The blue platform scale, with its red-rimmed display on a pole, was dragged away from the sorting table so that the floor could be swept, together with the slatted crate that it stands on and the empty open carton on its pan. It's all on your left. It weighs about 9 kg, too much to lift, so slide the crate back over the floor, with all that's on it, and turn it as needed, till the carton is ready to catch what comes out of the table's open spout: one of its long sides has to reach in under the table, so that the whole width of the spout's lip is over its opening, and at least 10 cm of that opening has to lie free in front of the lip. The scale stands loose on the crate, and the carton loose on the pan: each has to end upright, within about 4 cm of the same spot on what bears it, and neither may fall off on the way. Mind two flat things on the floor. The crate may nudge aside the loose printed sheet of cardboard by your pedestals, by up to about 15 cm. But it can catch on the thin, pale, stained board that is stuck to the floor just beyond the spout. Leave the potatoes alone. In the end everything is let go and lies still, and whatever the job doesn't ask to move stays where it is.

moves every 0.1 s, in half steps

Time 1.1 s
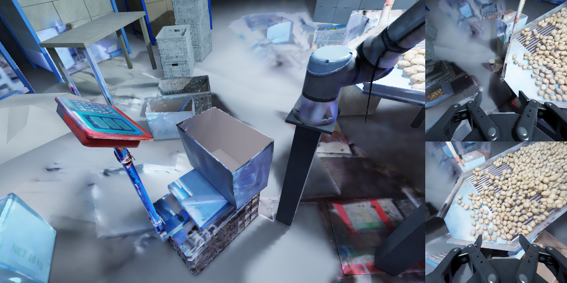C542 R753523423525588540586499448087 L622522508525588541585499448087

L487500506500496500460
L474500511500490500460
L436500525497478499460
L404500538496466500490
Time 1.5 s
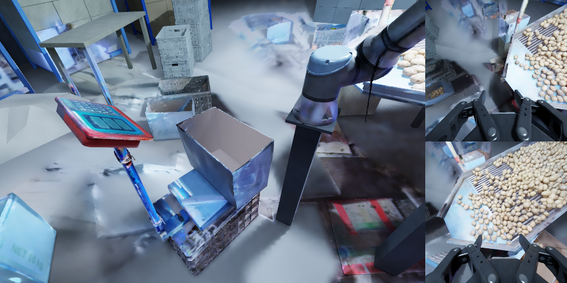C542 R753523423525588540586499448087 L619522509524588541587499451064

L359502546494452499460
L327502550494442499460
L300502545493434497460
L283504537492428498460
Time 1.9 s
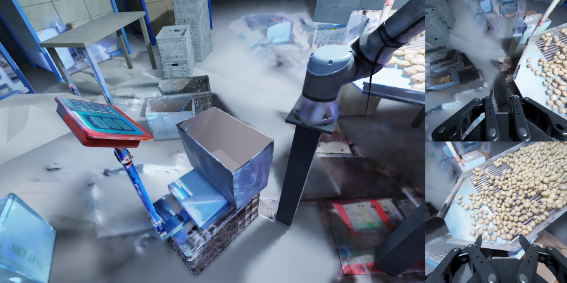C542 R753523423525588540586499448087 L603522514516589543595498468035

L271504521492426498465
L265506508491424496481
L263506488492424495491
L261508473492424495493
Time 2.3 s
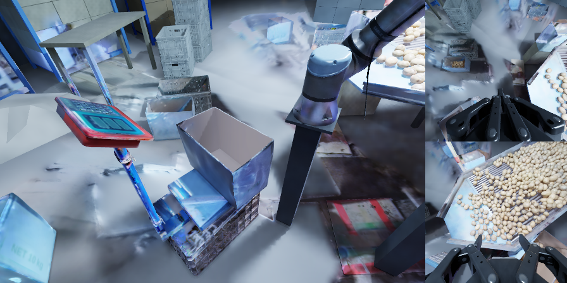C542 R753523423525588540586499448087 L572523517502590543600496503001

L263510453494424494500
L266510439494424494500
L270512420494424494500
L275512405494424494500
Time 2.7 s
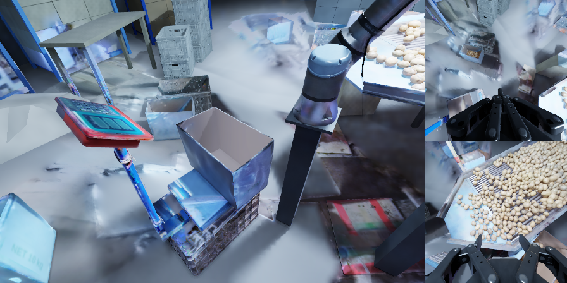C542 R753523423525588540586499448087 L544524511492591540594494534000

L283514387496424493500
L289514374496424493500
L299516356496424493500
L308516343498424492500
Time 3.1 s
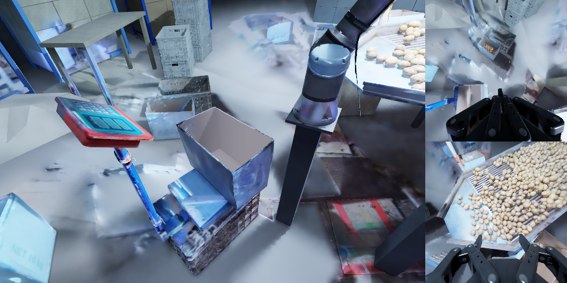C542 R753523423525588540586499448087 L522526499484592534581493558000

L321518326498422492500
L332518314498422492500
L348520302498422492500
L359520293499424491500
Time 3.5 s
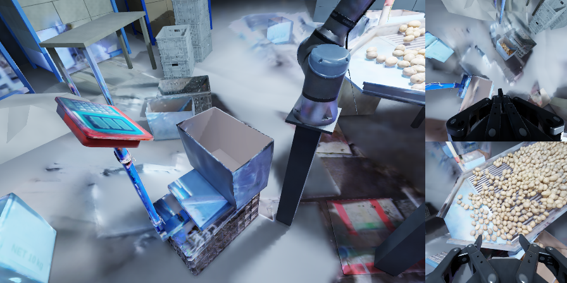C542 R753523423525588540586499448087 L500528478477593527558491581000

L375522281500424493500
L389524273500424493500
L409526263500424493500
L423528256502424492500
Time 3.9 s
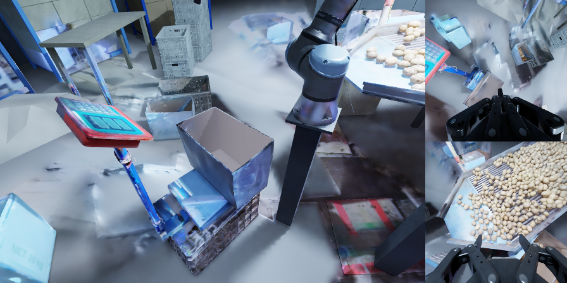C542 R753523423525588540586499448087 L485531452472594519529490595000

L444530251502424492500
L459530246502424492500
L480532245504424491500
L494532246505424492500
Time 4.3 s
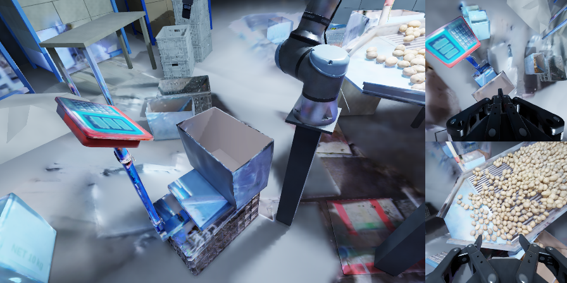C542 R753523423525588540586499448087 L477535419471595510494488599000

L510532264505430492500
L523530282504434495500
L526524324504448495500
L527520364502460496500
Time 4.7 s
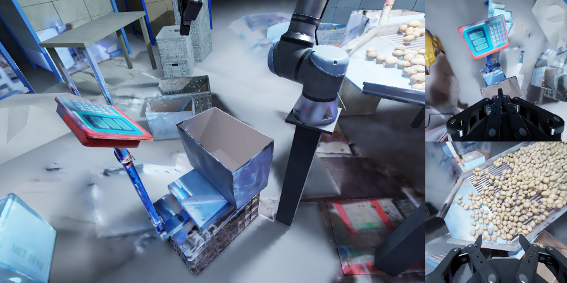C542 R753523423525588540586499448087 L479538393472596504467487593000

L520514410501474497500
L512508446501484497500
L507506470500492500500
L503502486
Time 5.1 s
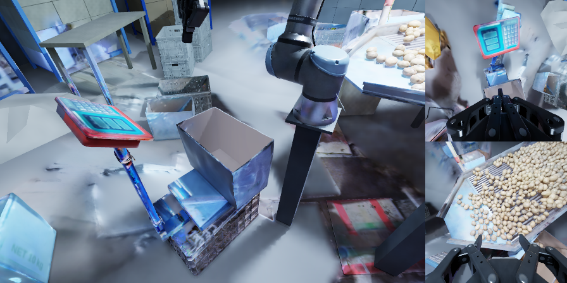C542 R753523423525588540586499448087 L481539384472596502459487590000

L502502492
hold
hold
hold
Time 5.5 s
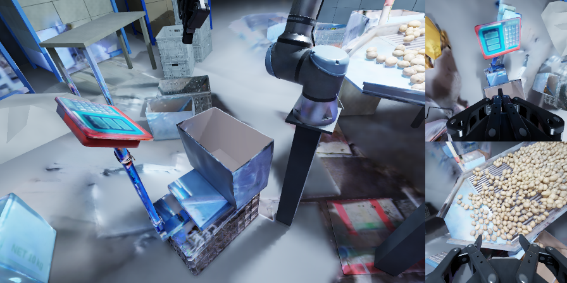C542 R753523423525588540586499448087 L481540383472596501459487590000

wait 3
L507510496
L513522490
L530556472502498499500
L543584459
L556624442504498500500
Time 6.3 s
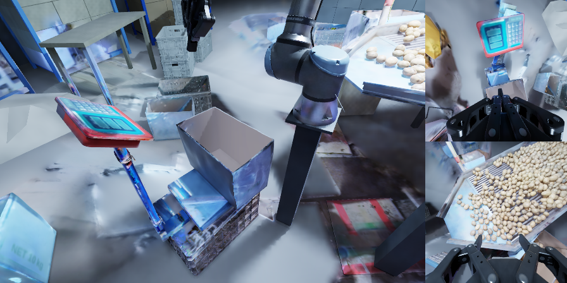C542 R753523423525588540586499448087 L484545381472596502458486590000

L563654431507498500500
L561680423510496501500
L557698421512494500500
L545710421516494500500
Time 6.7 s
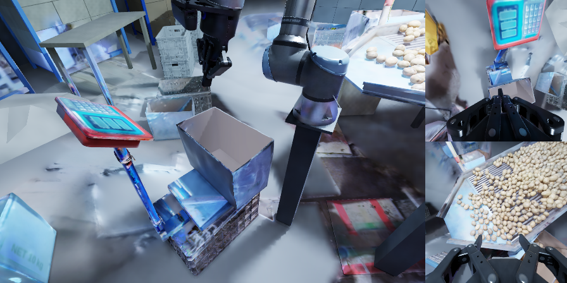C542 R753523423525588540586499448087 L491566372472596505457483589000

L536718424519492500500
L522724428522492501500
L510726433524490501500
L495728438526490500500
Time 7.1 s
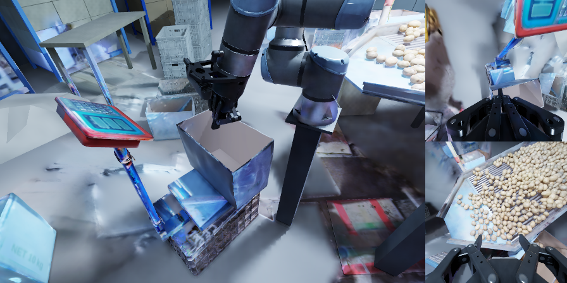C542 R753523423525588540586499448087 L494592362472595512454476585000

L485728441527490502500
L472728447529488501500
L462730450529488501500
L452730457529488501500
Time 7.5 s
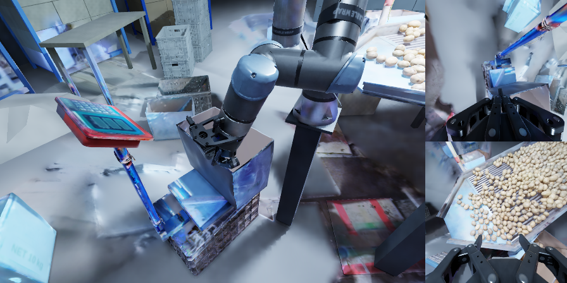C542 R753523423525588540586499448087 L491619355470593522451466580000

L444728459529488501500
L434726461529488501500
L429726464529488501500
L420726469529490501500
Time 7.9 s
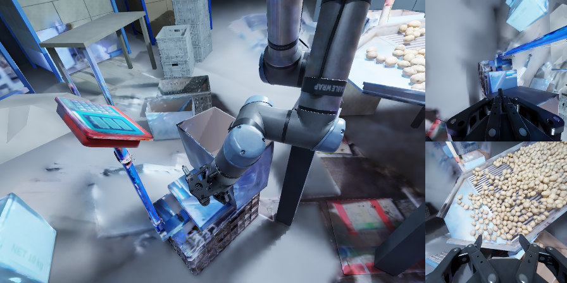C542 R753523423525588540586499448087 L483646350468590531447456573000

L414724475528490499500
L408722479526490500500
L402722482524490501500
L398720487522492501500
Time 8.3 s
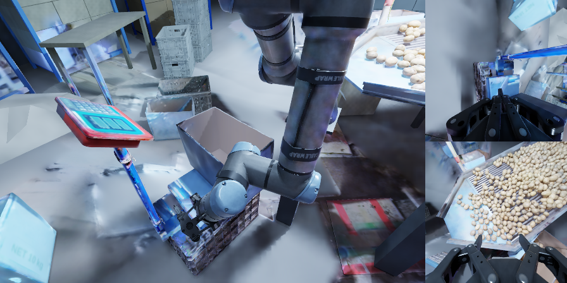C542 R753523423525588540586499448087 L472672347467586539444448565000

L396718491519492500500
L390716497516494500500
L387714499512496500500
L384712506509498499500
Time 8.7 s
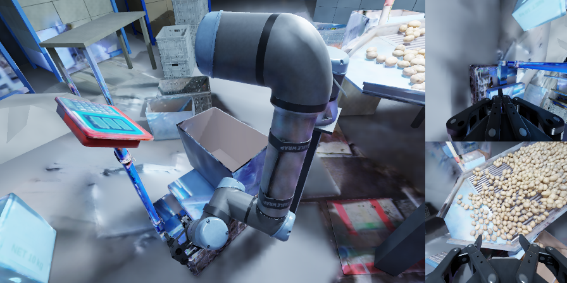C542 R753523423525588540586499448087 L459698345465583544443444560000

L383710508
L385700514
L389690519
L400668524
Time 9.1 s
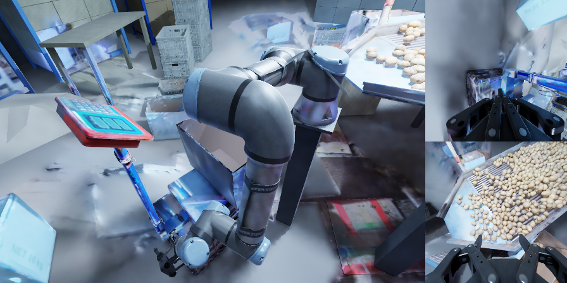C542 R753523423525588540586499448087 L446722346465582545442443559000

L411648527
L430616524
L448588522
L467558515
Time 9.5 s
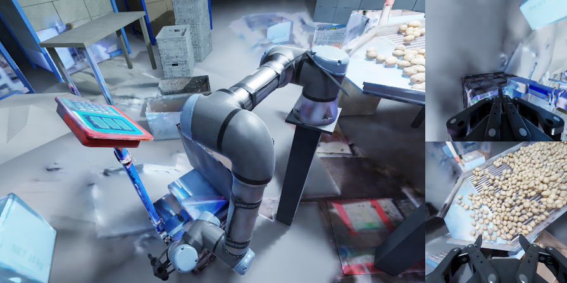C542 R753523423525588540586499448087 L437735348465582545443443559000

L481536511
L491520508
L495512508
L499508506
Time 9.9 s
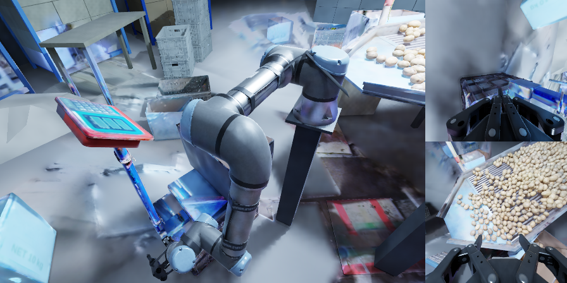C542 R753523423525588540586499448087 L435739349465582546442443559000

L500506504
L499502503
hold
hold
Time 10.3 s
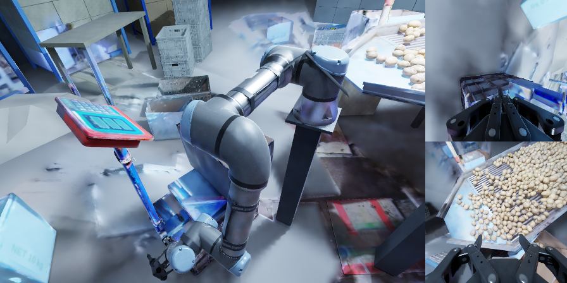C542 R753523423525588540586499448087 L435740350465582546442443559000

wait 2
L498510501
L499522503
L500528504
L500536507
L500542507
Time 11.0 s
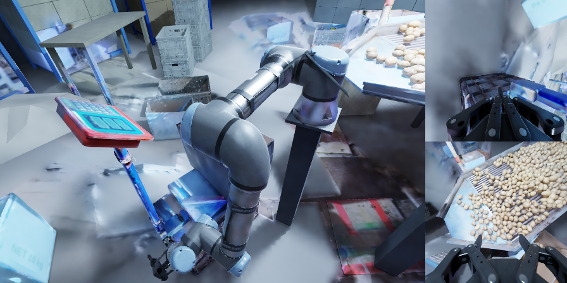C542 R753523423525588540586499448087 L435743350466582546442443559000

L500544507499498503500
L500548507
L501548509
L502542508
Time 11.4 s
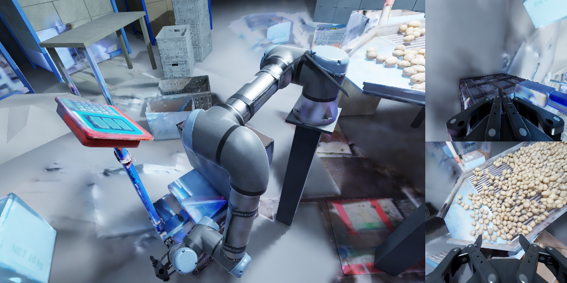C542 R753523423525588540586499448087 L435748351465582546442443558000

L508538509
L512532512
L517524513
L520516514
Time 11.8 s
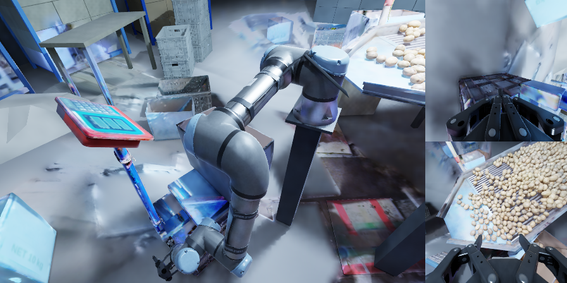C542 R753523423525588540586499448087 L436752353464582545442442558000

L521510520
L525508525
L524506528502500499500
L525508536
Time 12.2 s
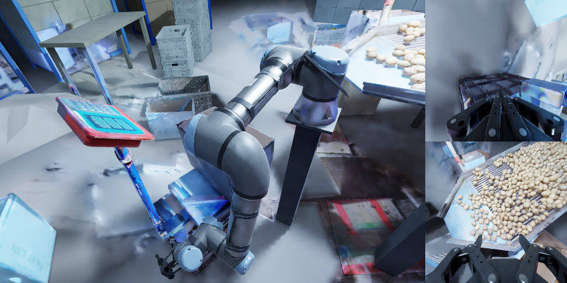C542 R753523423525588540586499448087 L437753354464582545443442559000

L525510541
L522510543505502497500
L521508546
L522510552505502497500
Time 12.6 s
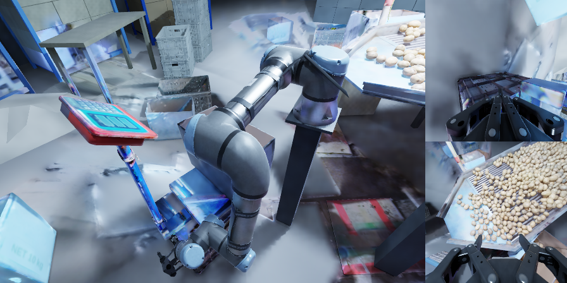C542 R753523423525588540586499448087 L439753357464581545443442558000

L526510557504502495500
L525510553504502495500
L525508553
L525508553504502495500
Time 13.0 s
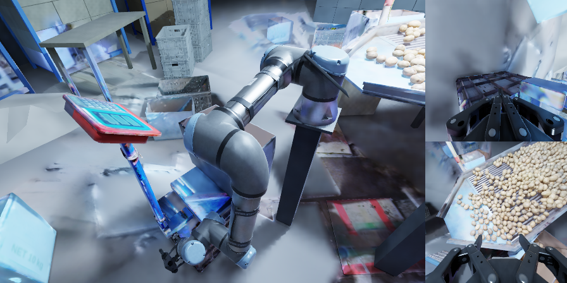C542 R753523423525588540586499448087 L440754360464581546443442558000

L529508555
L527508556
L529508559
L529508559505502497500
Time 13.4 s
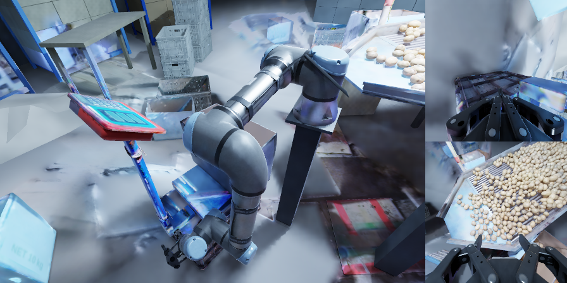C542 R753523423525588540586499448087 L442754364465581547443442558000

L522506547
L517504539
L516502537
L516502537
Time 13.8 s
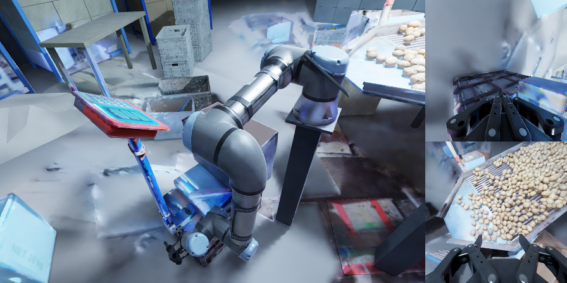C542 R753523423525588540586499448087 L444754368465581547443442558000

L518502541
L520504544
L520504540
L517504536
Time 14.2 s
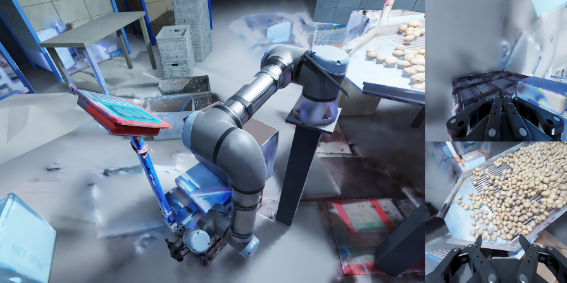C542 R753523423525588540586499448087 L445754370465581547443442558000

L519502542
L521504546
L519504542
L517504539501502497500
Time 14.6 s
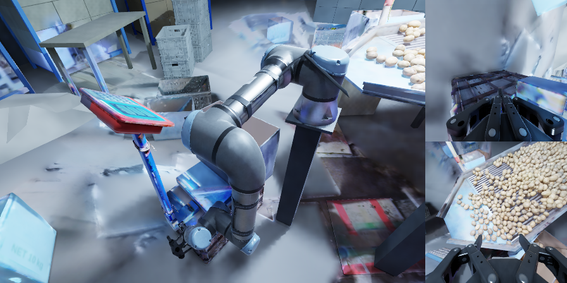C542 R753523423525588540586499448087 L446754373465581547443442558000

L518502545
L520504549
L520504544
L519502538
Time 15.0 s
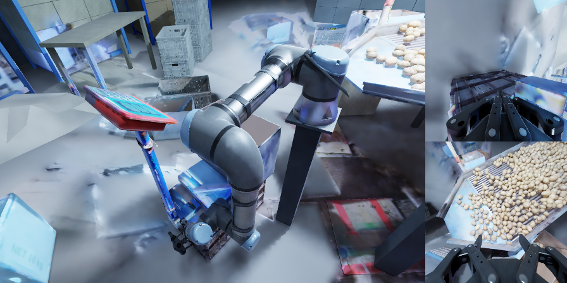C542 R753523423525588540586499448087 L447754377466581547443442559000

L519502538
L520502544
L521504546
L519504542
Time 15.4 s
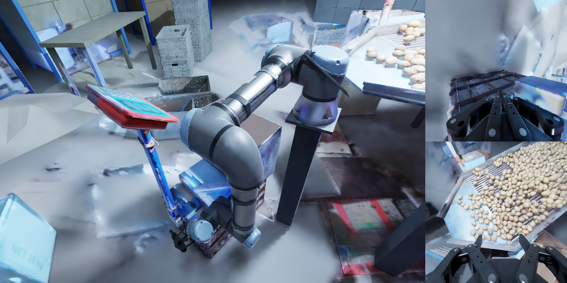C542 R753523423525588540586499448087 L448754379466581547443442559000

L520504544503502498500
L522504547
L523504545
L522504540
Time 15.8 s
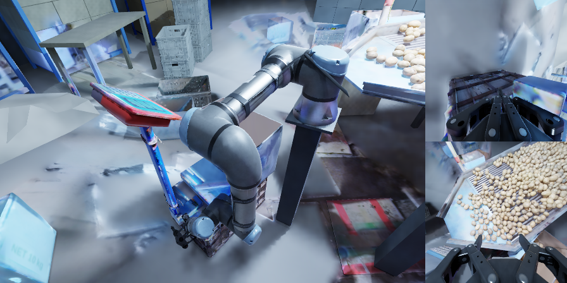C542 R753523423525588540586499448087 L449754383466581547444442559000

L521504539
L521506539
L519506538502502499500
L519506538
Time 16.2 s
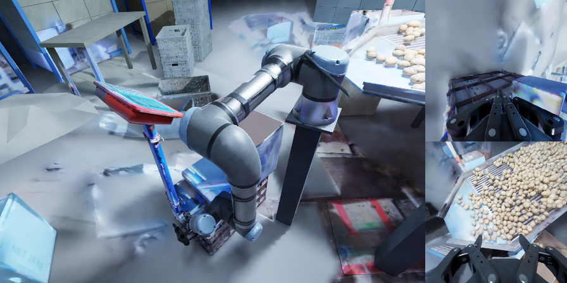C542 R753523423525588540586499448087 L450753386466581547444442559000

L519506538
L520506540
L519504538
L520504540
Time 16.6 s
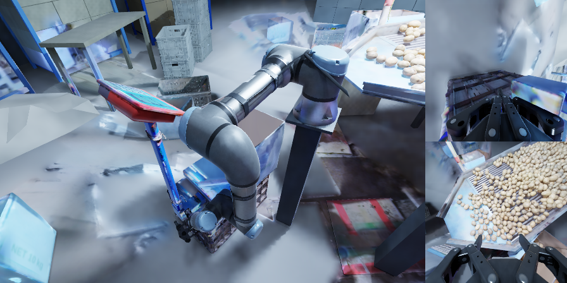C542 R753523423525588540586499448087 L451753389466581547444442559000

L519504538
L519504538
L519506538502502496500
L519506538
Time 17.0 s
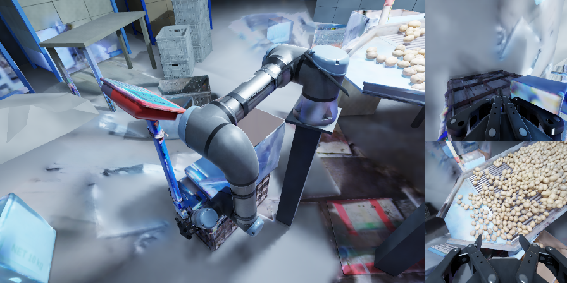C542 R753523423525588540586499448087 L452753391466581547444442559000

L519506538
L520506537
L521506539
L521506539
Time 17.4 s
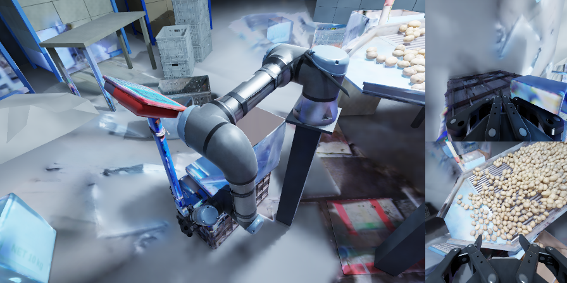C542 R753523423525588540586499448087 L453753395466581548444442560000

L521504539
L521504539
L518504533500502500500
L515504528498502501500
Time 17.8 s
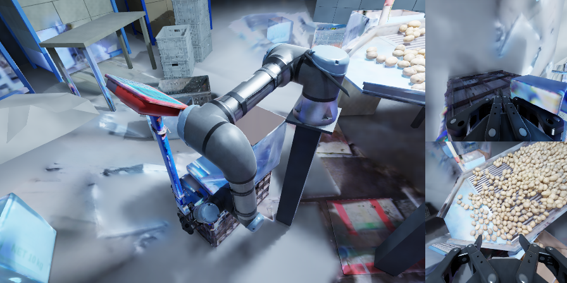C542 R753523423525588540586499448087 L454753397466581547444442560000

L506498510
L498494497
L493490488
L492490486
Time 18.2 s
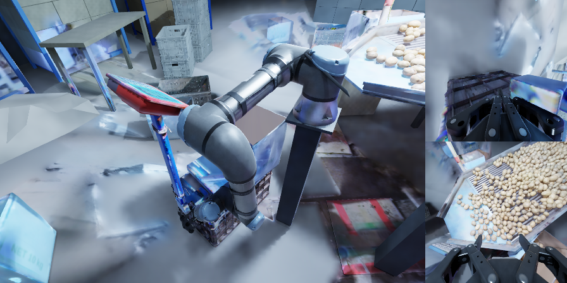C542 R753523423525588540586499448087 L455753398466582547445442560000

L483476475
L475462464
L478446457
L484436456
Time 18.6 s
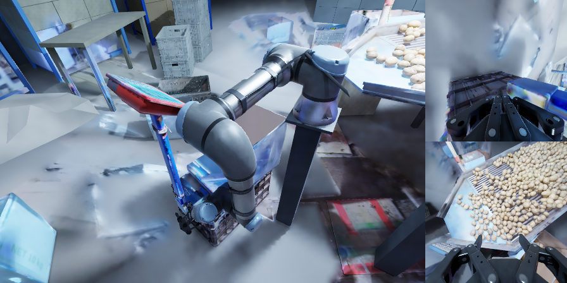C542 R753523423525588540586499448087 L453749395467581547445442560000

L492446465
L498462473
L501476483
L503488489
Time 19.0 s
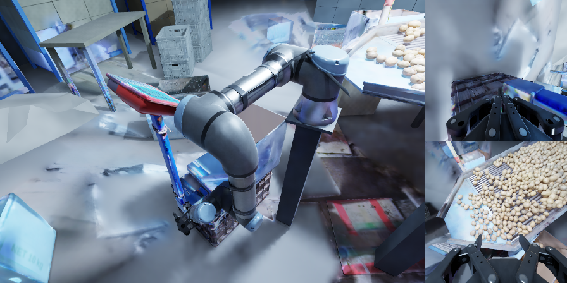C542 R753523423525588540586499448087 L452744392467581547445442560000

L500500500
L500500500
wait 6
L505492492499504506500
L509484485497508511500
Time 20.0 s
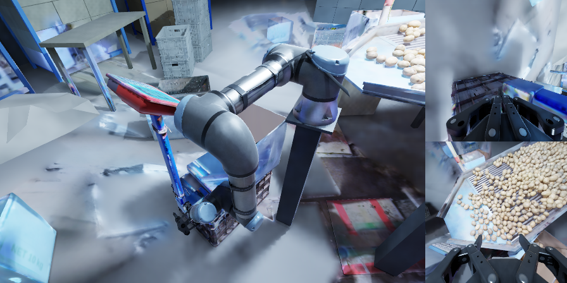C542 R753523423525588540586499448087 L452744391466582547445442561000

L519462470492520529540
L526442454485532544540
L529420445477548566540
L533406440471560583540
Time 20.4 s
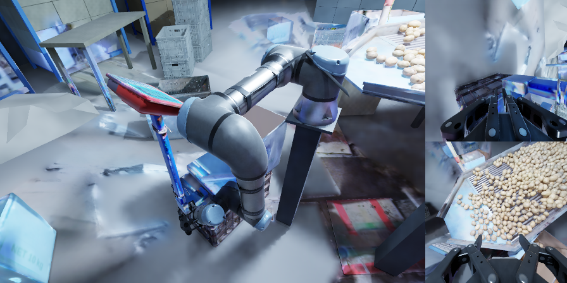C542 R753523423525588540586499448087 L456738387459578548464438569023

L532394441466570598540
L530386442463576607540
L525380449462580615540
L523374453460582618540
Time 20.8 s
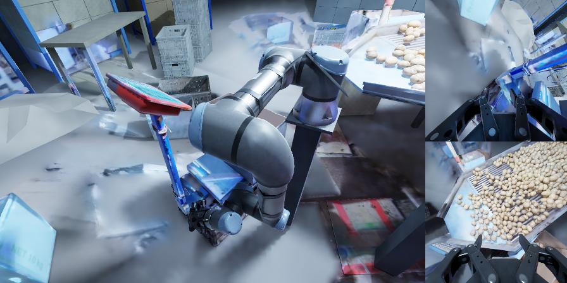C542 R753523423525588540586499448087 L459728382447567552505441581053

L516368465459582621535
L510360470459584624519
L497354488461580620509
L485350502462578617507
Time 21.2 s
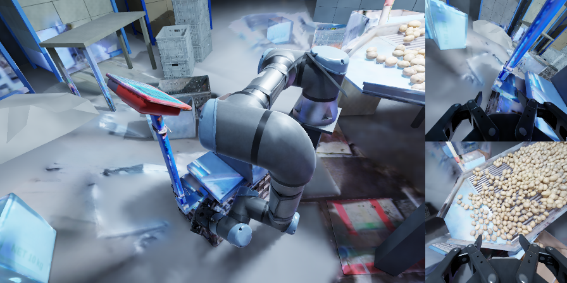C542 R753523423525588540586499448087 L461715379440550562552464578087

L466362528469564599500
L446376550474552579500
L431406568482536558500
L422442583487522536500
